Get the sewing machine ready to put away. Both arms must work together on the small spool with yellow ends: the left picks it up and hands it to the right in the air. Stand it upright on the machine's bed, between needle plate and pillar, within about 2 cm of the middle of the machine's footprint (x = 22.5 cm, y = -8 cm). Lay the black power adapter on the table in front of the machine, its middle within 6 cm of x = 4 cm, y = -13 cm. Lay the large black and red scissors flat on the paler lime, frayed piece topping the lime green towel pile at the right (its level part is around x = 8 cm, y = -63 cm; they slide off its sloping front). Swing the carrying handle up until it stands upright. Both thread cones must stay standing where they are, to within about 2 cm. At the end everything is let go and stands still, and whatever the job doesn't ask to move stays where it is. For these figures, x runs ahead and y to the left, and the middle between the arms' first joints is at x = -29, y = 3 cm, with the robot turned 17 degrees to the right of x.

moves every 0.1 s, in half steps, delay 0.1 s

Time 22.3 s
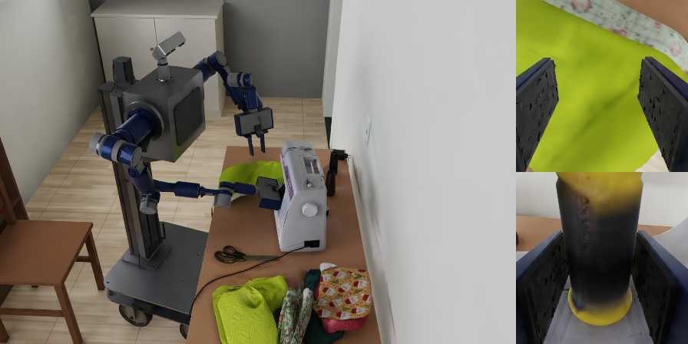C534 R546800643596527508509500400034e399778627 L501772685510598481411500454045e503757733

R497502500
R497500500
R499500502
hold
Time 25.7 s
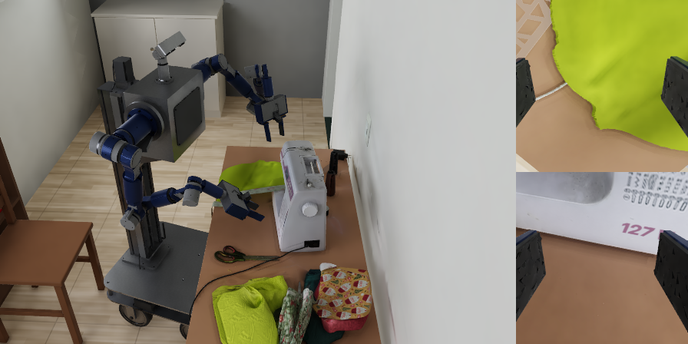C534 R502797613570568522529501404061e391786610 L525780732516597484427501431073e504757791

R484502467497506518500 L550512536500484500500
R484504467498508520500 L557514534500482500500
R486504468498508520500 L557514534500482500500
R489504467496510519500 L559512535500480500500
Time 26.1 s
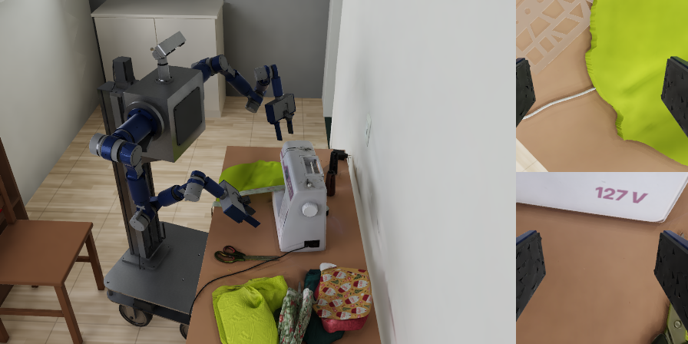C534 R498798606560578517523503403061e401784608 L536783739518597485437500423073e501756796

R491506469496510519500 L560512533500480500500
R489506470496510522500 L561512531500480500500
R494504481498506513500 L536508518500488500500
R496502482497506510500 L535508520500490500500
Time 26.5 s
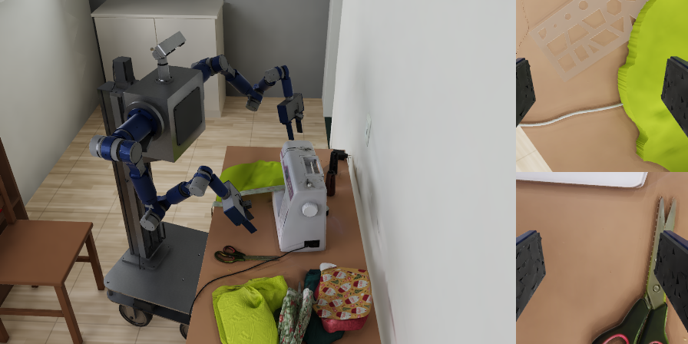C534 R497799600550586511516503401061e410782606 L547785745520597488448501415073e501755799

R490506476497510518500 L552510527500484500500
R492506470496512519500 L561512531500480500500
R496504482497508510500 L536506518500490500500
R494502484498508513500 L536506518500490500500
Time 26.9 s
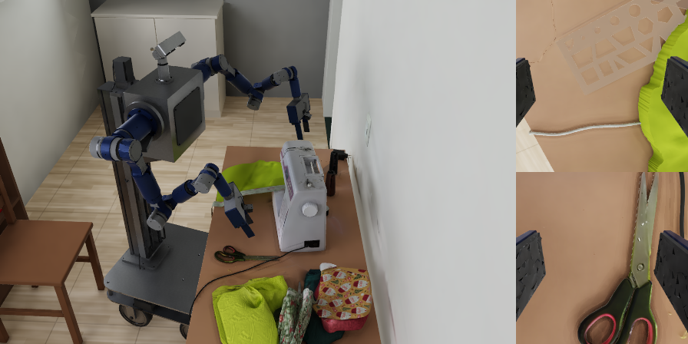C534 R494801595539592506508503400061e417779604 L558788751521597490458500409073e502753799

R490506476496510519500 L553510528500484500500
R491506471496512519500 L560512533501480498500
R494504484499506512500 L534506517500488497500
R496502482499506512500 L537506517498490499500
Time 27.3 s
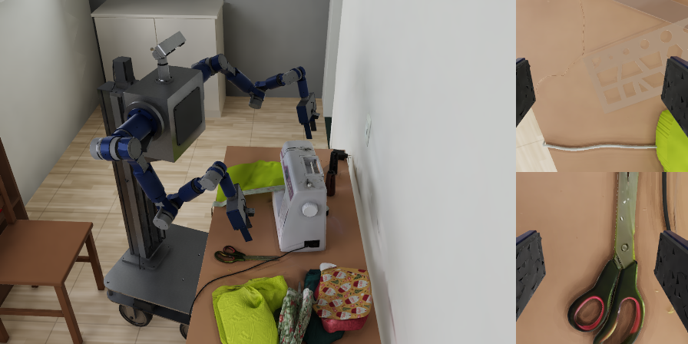C534 R493802591528596502501502400061e423777602 L568790756523597493468501405073e504751798

R491506474497510518500 L553512526500486500500
R491506469495512521500 L562512530500482500500
R494502484498508513500 L564512524500484500500
R501500496 L565514519500488500500
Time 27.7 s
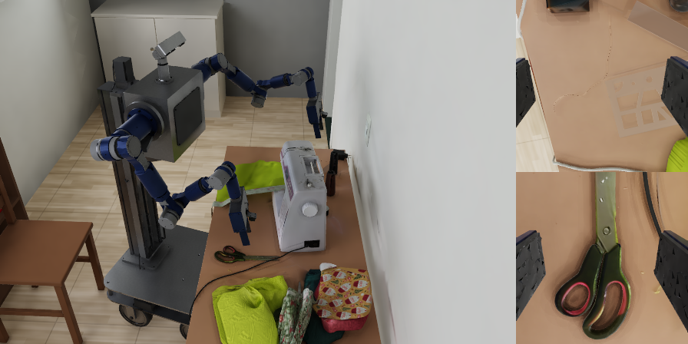C534 R492803586518598498495499400061e427775600 L579792762523597495479500402073e506749797

L560512516500490500500
L536506508498494499500
L527506500
L531510498
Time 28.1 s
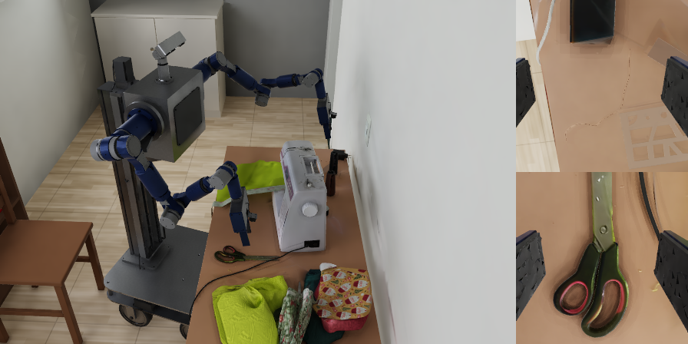C534 R491803586518598498495499400061e428774600 L590795764524597496484500401073e510745793

L531508498
L526506499501498498500
L520504500
L516504499
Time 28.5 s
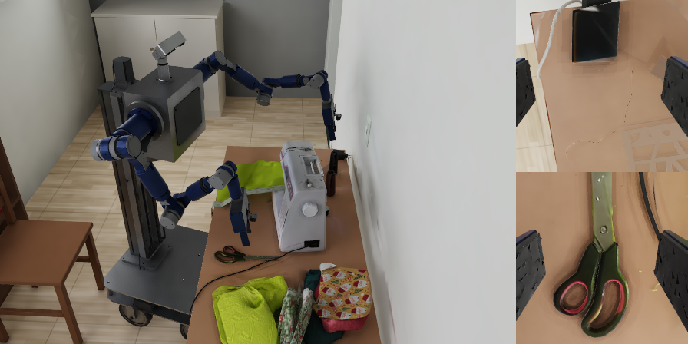C534 R491803586518598498495499400061e428774600 L595796764524597497484500401073e513744790

L511504498
L511504498
L511502498
L510502500
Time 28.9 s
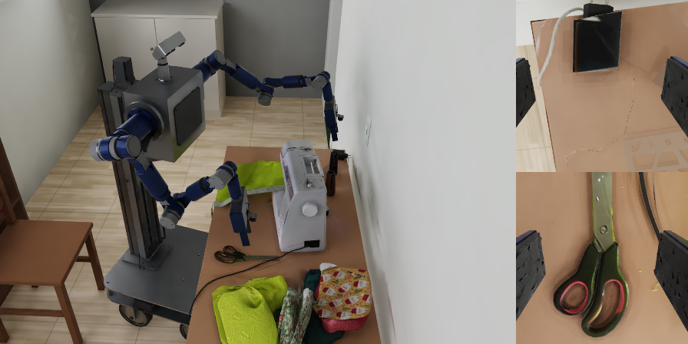C534 R491803586518598498495499400061e428774600 L597797764524597496484500401073e514743789

L510504500
L507502500
hold
hold
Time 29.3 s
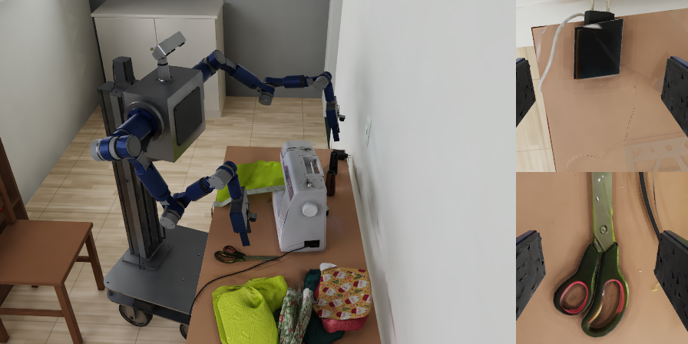C534 R491803586518598499495499400061e427775600 L598797764524597496484500401073e514742788

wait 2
R489528502499502504500
R480556503500502510500
R477566505501502516500
R482560502501502513500
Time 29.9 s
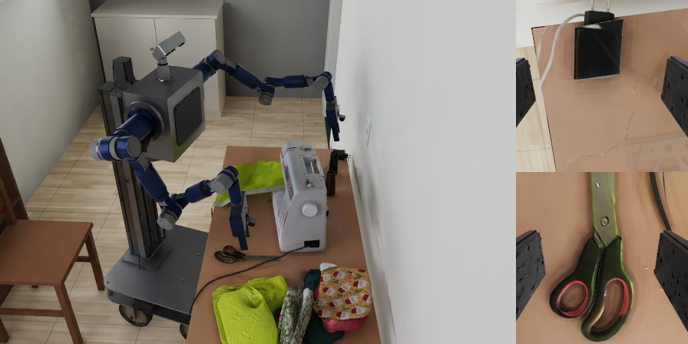C534 R488813587510599499493499400061e424776601 L598797764524597496484500401073e514742788

R487552501500502507500
R492540501499502504500
R492532501
R494526501
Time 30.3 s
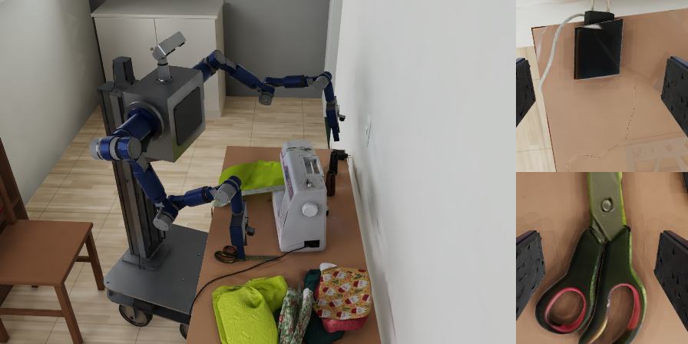C534 R487821587507600498492499400061e421778601 L598797764524597496484500401073e514742788

R497522500
R500516500
R500512500
R500512500
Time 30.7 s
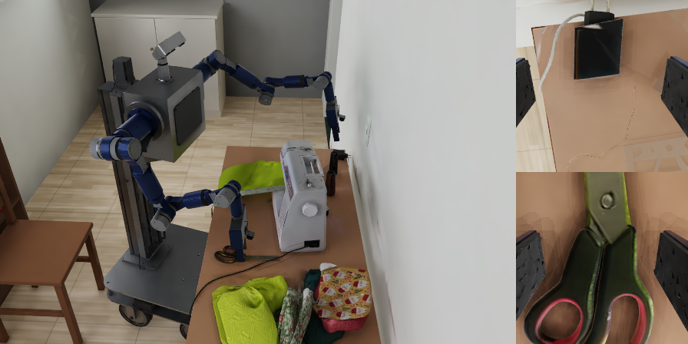C534 R486825587507600498492499400061e419779602 L598797764524597496484500401073e514742788

R500512500
R500510500500500503500
R500510500
R500510500
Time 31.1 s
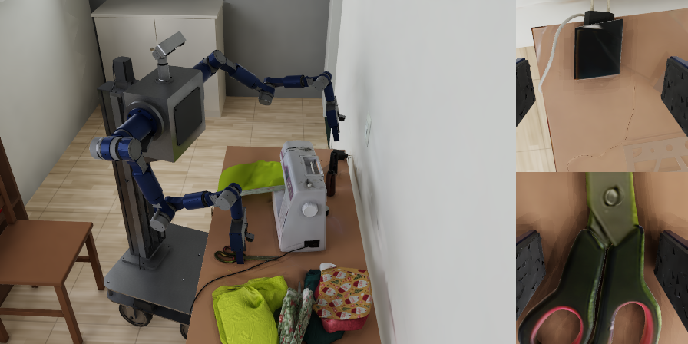C534 R486827587506600499493499400061e418779602 L598797764524597496484500401073e514742788

hold
hold
hold
hold
R502500497500502497460
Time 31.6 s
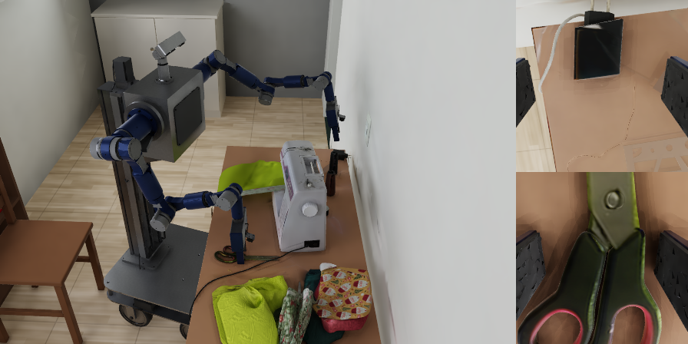C534 R486827587506600499493499400054e419779602 L598797764524597496484500401073e514742788

R503500492500502497460
R500500493500500500460
R500500497499500502460
R500500500499500502460
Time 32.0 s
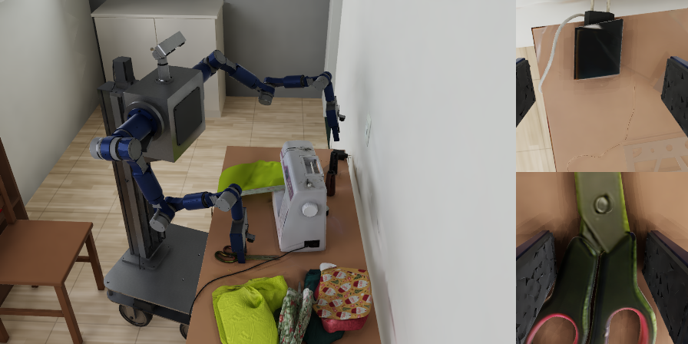C534 R487827586507600499492499400048e419779601 L598797764524597496484500401073e514742788

hold
hold
hold
R478480499500504500490
R457456499500508500490
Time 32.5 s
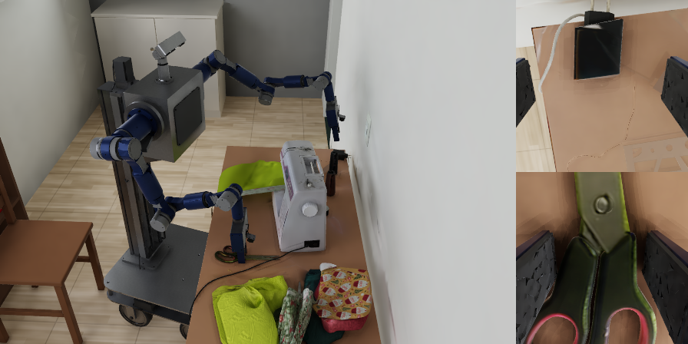C534 R485826586506600498491499400047e419779601 L598797764524597496484500401073e514742788

R472432487501518498490
R497416476501526498490
R513428455500532500490
R515450442500534500490
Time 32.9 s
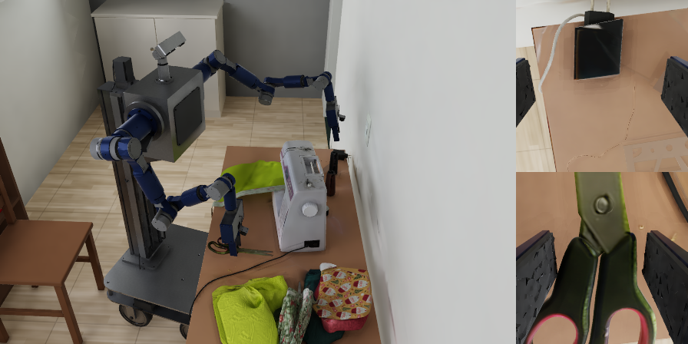C534 R482811581506600498473500404047e423777600 L598797764524597496484500401073e514742788

R517470438500532500490
R518480434500532500490
R515488449500524500490
R513492451500522500490
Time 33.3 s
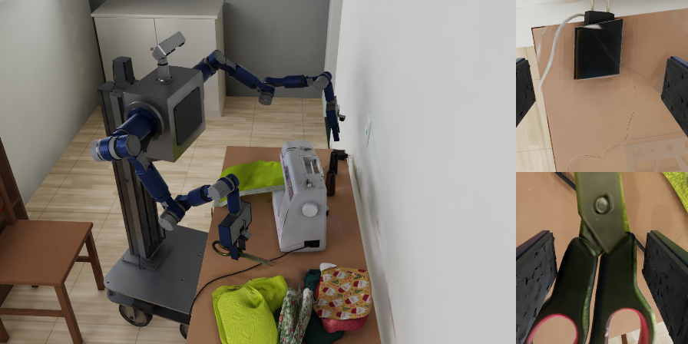C534 R485806567505600497450500413047e432772594 L598797764524597496484500401073e514742788

R516490440500528500490
R513492451498524499490
R515492449498522499490
R515492437500526500490
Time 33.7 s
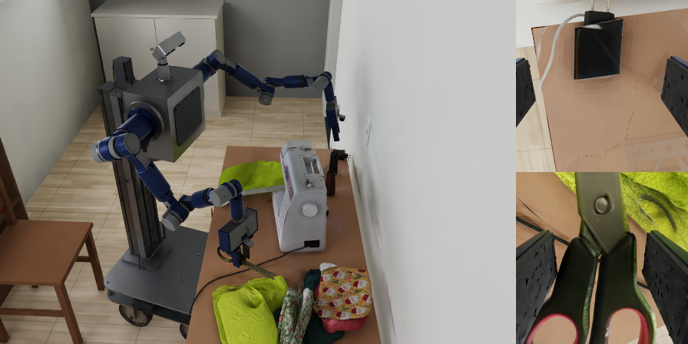C534 R487805557504600496437499423047e436769590 L598797764524597496484500401073e514742788

R514492443501524498490
R515496444501524498490
R517498436500526500490
R514496439500524500490
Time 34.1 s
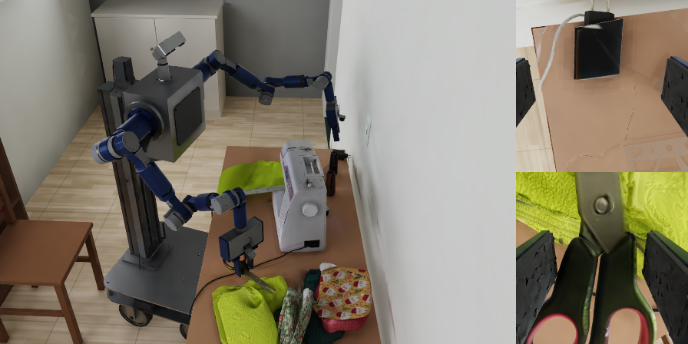C534 R491804544504600495423500437047e440764584 L598797764524597496484500401073e514742788

R516498440500524500490
R518500437500526500490
R517498436498524499490
R517500436498524499490
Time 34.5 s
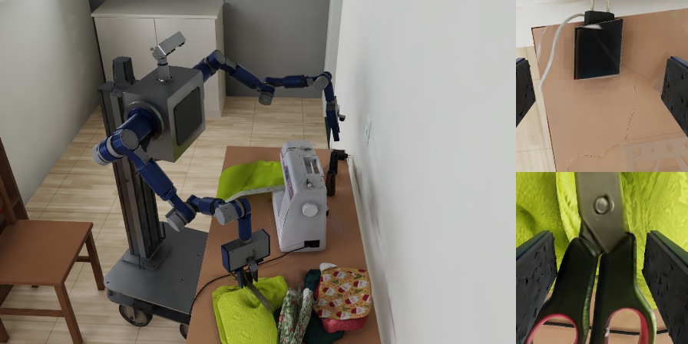C534 R494805529503600494411500454047e445757576 L598797764524597496484500401073e514742788

R517502431500526500490
R516502430500524500490
R515506437500522500490
R514510446500520500490
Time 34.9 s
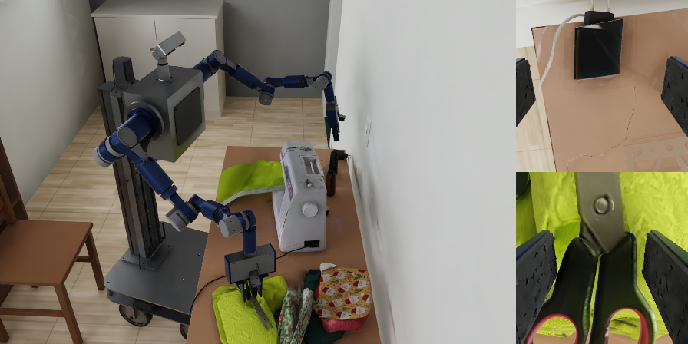C534 R497806516502600494405500469047e447751568 L598797764524597496484500401073e514742788

R510510458500514500490
R507506466500510500490
R504512481500506500490
R503518490
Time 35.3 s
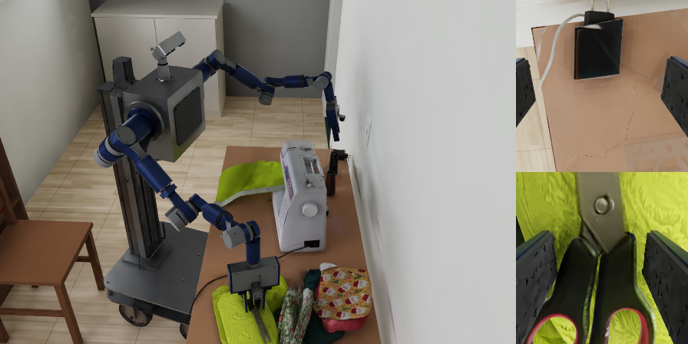C534 R499808509501600494403500477047e448747563 L598797764524597496484500401073e514742788

R501518496
R501514496
R502512497
R502510497
